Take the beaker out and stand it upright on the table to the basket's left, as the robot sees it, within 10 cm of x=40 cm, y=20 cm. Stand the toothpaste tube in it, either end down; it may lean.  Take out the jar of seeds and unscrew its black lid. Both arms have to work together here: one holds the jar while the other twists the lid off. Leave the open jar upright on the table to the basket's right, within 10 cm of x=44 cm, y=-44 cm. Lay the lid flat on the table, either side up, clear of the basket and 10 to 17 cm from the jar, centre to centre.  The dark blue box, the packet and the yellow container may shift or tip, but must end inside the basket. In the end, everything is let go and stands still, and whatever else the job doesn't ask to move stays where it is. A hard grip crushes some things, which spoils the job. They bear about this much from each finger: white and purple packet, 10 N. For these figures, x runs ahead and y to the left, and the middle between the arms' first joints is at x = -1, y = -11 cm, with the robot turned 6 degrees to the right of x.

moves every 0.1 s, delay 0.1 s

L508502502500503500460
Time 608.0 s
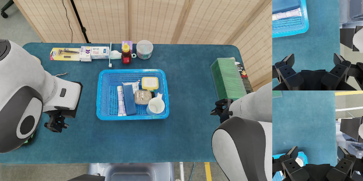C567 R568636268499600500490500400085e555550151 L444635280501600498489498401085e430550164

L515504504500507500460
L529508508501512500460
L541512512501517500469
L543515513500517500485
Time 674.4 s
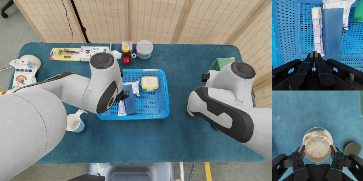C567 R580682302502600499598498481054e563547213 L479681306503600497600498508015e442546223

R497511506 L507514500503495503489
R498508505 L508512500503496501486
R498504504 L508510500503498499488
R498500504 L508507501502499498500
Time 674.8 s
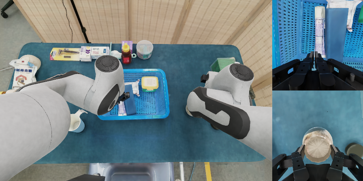C567 R579686303501600500598499480054e563548214 L480683306499600497599501512004e443547224

R498498504 L506506502
R498498504 L506505502
R498498504 L506505502
R499498504 L505505501
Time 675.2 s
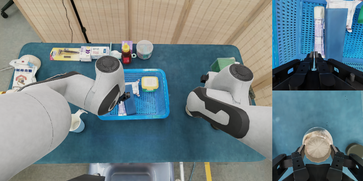C567 R579685303500600500598500480054e563548215 L480684306500600498599501513004e443547225

R499499503 L504505499
L503503499
L502501499
hold
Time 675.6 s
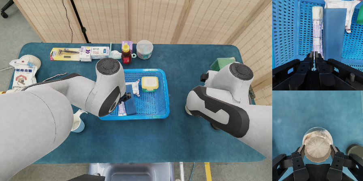C567 R579685304500600501598500480054e563548215 L481685306500600499599500513004e443547226

hold
hold
hold
hold
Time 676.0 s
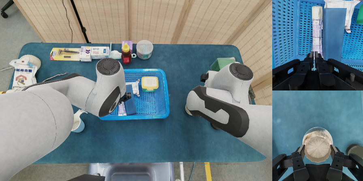C567 R579685304500600500598500480054e563548215 L481685306500600499599500513004e443547226

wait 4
R500499499499500500531 L501502500
R500499499499500500531 L502505500
R500499499500500500531 L504514500500499500496
R500500499500500500525 L505523499500499500514
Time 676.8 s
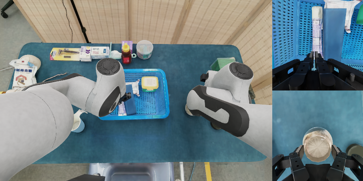C567 R579685304500600500598500480073e563548215 L481685306501600500599499513004e443548227

R500501498500500500512 L505532499
R500501497 L503538500
R500492497 L501534501500500501489
R500483497 L499528502500500501486
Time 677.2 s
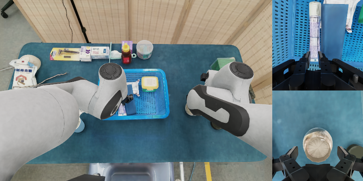C567 R579685304500600500598500480085e563548215 L483693305502600499599498515017e444550231

R500468498 L498518503500501501487
R500454498 L498510504
R500447498 L498505505
R500456497 L498503505
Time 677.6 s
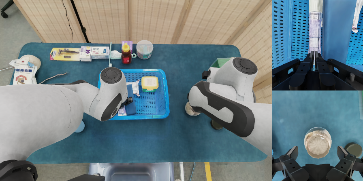C567 R579677305500600499598500480085e562546211 L483697305502600499599498516004e445551235

R500461495 L498503505501501502540
R500469494 L499503504500501502540
R500478494 L501503503500500501540
R501486496 L502506502500500500531
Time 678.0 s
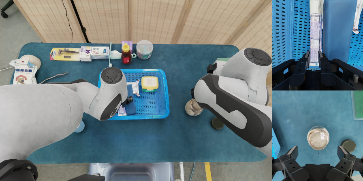C567 R579667305499600500598501480085e562544205 L483697306500600500599500514032e445552235

R501492496 L503508501500500500519
R501495496 L503511501500500500505
R501496496 L503513501
R501496496 L503514500
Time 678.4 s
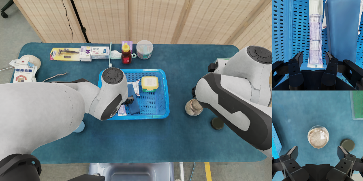C567 R579666305499600500598501480085e561544203 L483699306500600500599500514050e445552237

R501496497 L504515500
R501496497 L505515499
R501497497 L505516499
R501498497 L505518498
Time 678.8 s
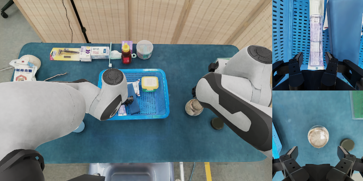C567 R578665305499600500598501480085e561544203 L482700307500600501599500514050e446553238

R501500497 L506517498
R501502497 L506515498
R501502497 L506513498
R501502498 L507512497
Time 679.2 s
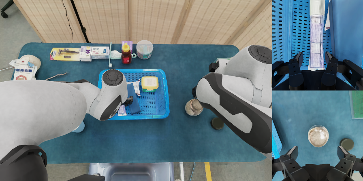C567 R578665304499600500598500480085e561544202 L482702307500600501599500514050e446554239

L506511497
L506511497
R501499502 L506511497
R501500502 L506511497498500499460
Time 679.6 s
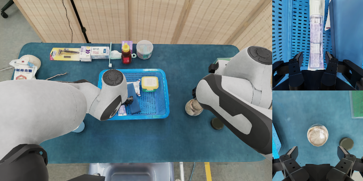C567 R579665303500600499598500481085e561544202 L482702307500600501599500514050e446554239

L506511497498500499460
L506511497498500499460
L505508498499500499468
L504509496499500499482
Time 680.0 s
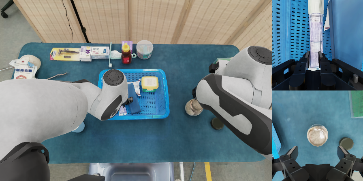C567 R579665304500600500598500480085e561544202 L483702308500600501599500514006e446554240

L502509494498500500494
L502509493
L501508493
L501508493
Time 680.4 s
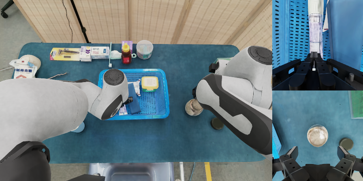C567 R579665304500600500598500480085e561544202 L483702308500600501599500514001e446554240

L501508493
L501508493
L501508493
L501508493
L501508493
L501508493
L501508493
L501508493
L501508493
L501508493
L501508493
L501508493
L501508493
L501508493
L501508493
L501508493
L501508493
L501507494498500500540
L502505494498499500540
L503502496498499500540
L503498498498498500533
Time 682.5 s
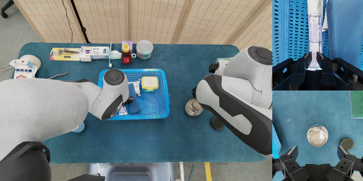C567 R579665304500600500598500480085e561544202 L484702308500600501599500514029e447555240

L502496499498498500520
L502492501499499500507
L502494500
L501496499
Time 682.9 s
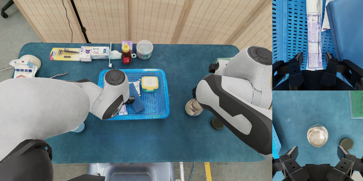C567 R579665304500600500598500480085e561544202 L484703308500600501599499515049e447555241

L500499499
L500502498
L500505498
L500504499
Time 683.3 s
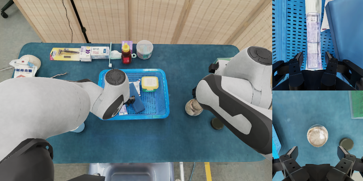C567 R579665304500600500598500480085e561544202 L484704308500600500599500515049e447555241

L500504499
L500504500
L500503500
hold
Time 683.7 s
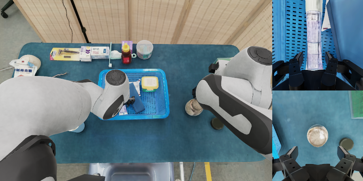C567 R579665304500600500598500480085e561544202 L484705308500600500599500515049e447556242

hold
hold
hold
L501501500500499500460
L501501500500499500460
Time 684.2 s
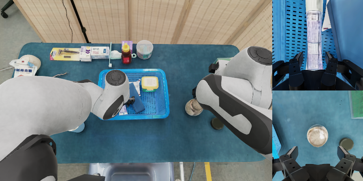C567 R579665304500600500598500480085e561544202 L484705308500600500599500516047e448556242

L500500500500500500460
L499500501500500500461
L499500501500500500461
L499500501500500500461
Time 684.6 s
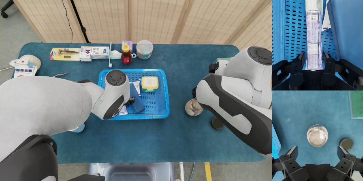C567 R579665304500600500598500480085e561544202 L485705308500600500599500516039e448556242

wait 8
L499494500
L499489500
L499470500
L499452500
L498429498
L497411494499501499490
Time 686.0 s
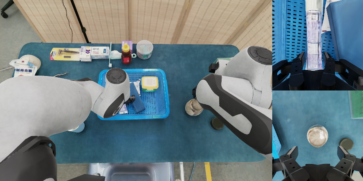C567 R579665304500600500598500480085e561544202 L485700310500600500599500517039e447554239

L497424490
L493427485494500497490
L490433480488498495490
L488437478482497492490
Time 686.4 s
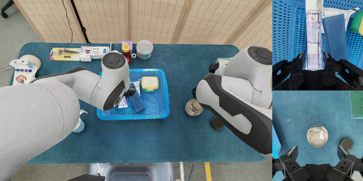C567 R579665304500600500598500480085e561544202 L484681310501600496598499519039e444548228

L487437479478496490490
L486439479476495489490
L484442477476495488490
L482448475476495486490
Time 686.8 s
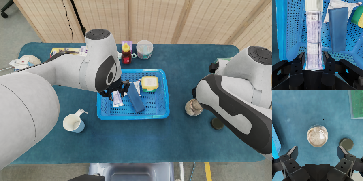C567 R579665304500600500598500480085e561544202 L478666307509596474597498526039e441546223

L481453472475495485490
L478459468475495485490
L477465468475495485490
L476471467475494484490
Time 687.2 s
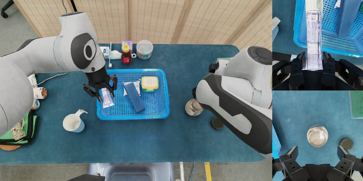C567 R579665304500600500598500480085e561544202 L468656300520586453594496534039e438547225

L476474468475494484490
L486479475482496486490
L486479476482496486490
L485477474481496485490
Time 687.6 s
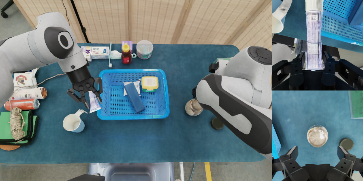C567 R579665304500600500598500480085e561544202 L458653293531572438591497542039e434548229

L491477478484497486490
L486477477483496485490
L482477476482495485490
L489477479485496486490
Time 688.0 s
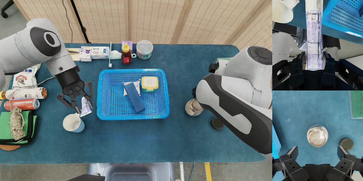C567 R579665304500600500598500480085e561544202 L450651286538557428589499546039e431550234

L485478479484495485490
L485479479483495485490
L489479481486495485490
L489481484487495486490
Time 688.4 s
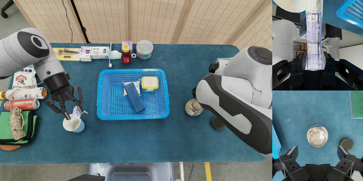C567 R579665304500600500598500480085e561544202 L442650280546542422586502551039e427553239

L492481486488496486490
L494480487490496487490
L496481489491497488490
L497481491493497489490
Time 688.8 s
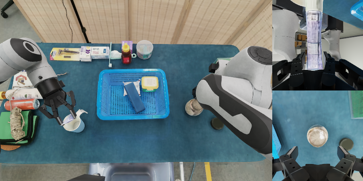C567 R579665304500600500598500480085e561544202 L436651276551530420583504555039e424556243

L500480493495498490490
L501480494496499490490
L501479494497499490490
L500479494497499490490
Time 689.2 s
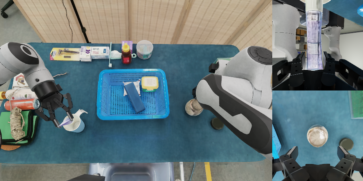C567 R579665304500600500598500480085e561544202 L434651275554524419582505556039e422558245

L498480493496498490490
L499481494497499490490
L501481495498499491490
L503481497500500491490
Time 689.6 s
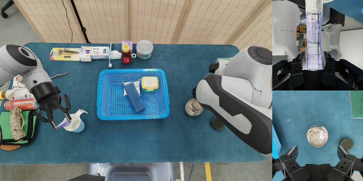C567 R579665304500600500598500480085e561544202 L433651274555520419582506558039e421558246

L505480498500500492490
L505479498501500492490
L506479498501500492490
L505483499501500494490
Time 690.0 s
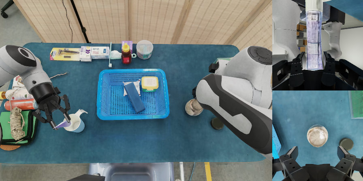C567 R579665304500600500598500480085e561544202 L432649273556517419582503557039e421559247

L505487499501499496490
L506491499
L505495499
L504497498
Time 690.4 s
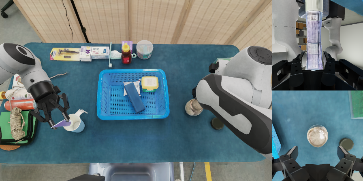C567 R579665304500600500598500480085e561544202 L433646274556516419582500557039e421559246

L503499497
L502501497
L502501497
L502502498
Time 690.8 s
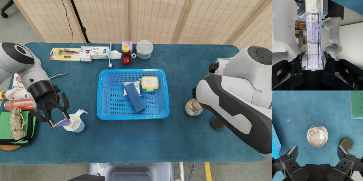C567 R579665304500600500598500480085e561544202 L434646273557516419582499557039e421558245

L501502499
hold
hold
hold
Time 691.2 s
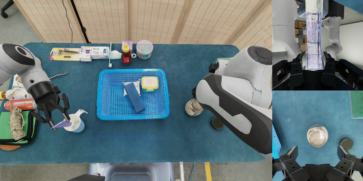C567 R579665304500600500598500480085e561544202 L434646273557515419582499558039e421558245

L500502501
L500502501
hold
hold
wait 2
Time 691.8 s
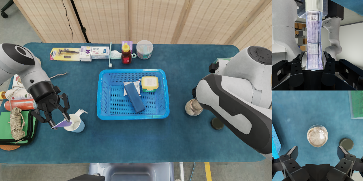C567 R579665304500600500598500480085e561544202 L434646273557516419582500558039e421558245

hold
L499508501
L499517502
L497531504
L496542506
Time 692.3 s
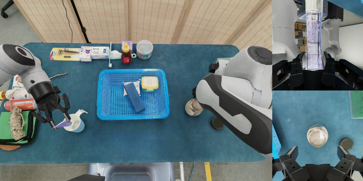C567 R579665304500600500598500480085e561544202 L434649273557518420581500558039e421559246

L495544507
L494549507498502497490
L493552508498502496490
L493543509499503496490
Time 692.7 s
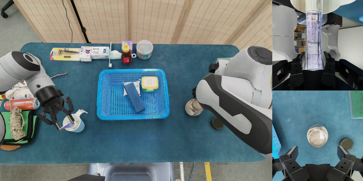C567 R579665304500600500598500480085e561544202 L434661273558518421580502559039e420563251

L493540510499503497490
L493537509500503497490
L493531508500503497490
L494526507500503497490
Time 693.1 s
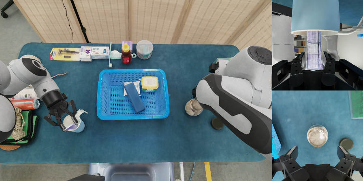C567 R579665304500600500598500480085e561544202 L433671274558518421580502560039e418568256

L494518506500503497490
L494512506500503497490
L495509506501503497490
L495507505501503497490
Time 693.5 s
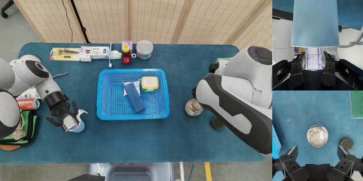C567 R579665304500600500598500480085e561544202 L433674275558517421580502560039e418570258

L495507505501503497523
L495507504500503497523
L495507503500503497523
L496505502499503498516
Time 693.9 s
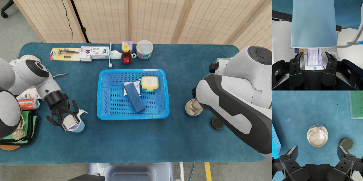C567 R579665304500600500598500480085e561544202 L433675276558518421581500559059e418571259

L496503500498502499500
L497500499
L497498498
L498497498
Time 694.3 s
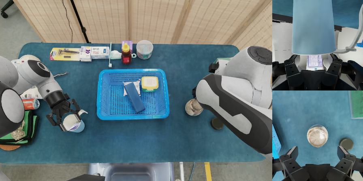C567 R579665304500600500598500480085e561544202 L432676276557515420581500558062e417574261

L499497498
L500498499
L500498499
L500498499
L496495504
L492491509
L485481520
